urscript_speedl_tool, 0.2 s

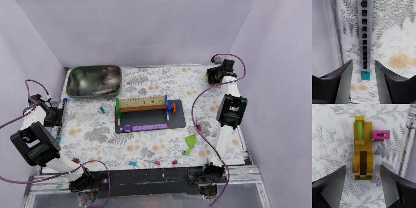R 391 912 694, -9 71 70, 97 -11 24, 62. L -566 913 361, -16 96 25, 99 14 9, 38. Camera 966, 1 88 48, 100 -1 0

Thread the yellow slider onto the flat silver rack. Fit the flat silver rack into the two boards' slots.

speedl(in_tool([0.002, 0.002, 0.000, 0.00, 0.00, 0.00]), a=5) # right
rq_move(84) # right
speedl(in_tool([0.000, 0.000, 0.000, 0.00, 0.00, 0.00]), a=5) # left
rq_move(153) # left
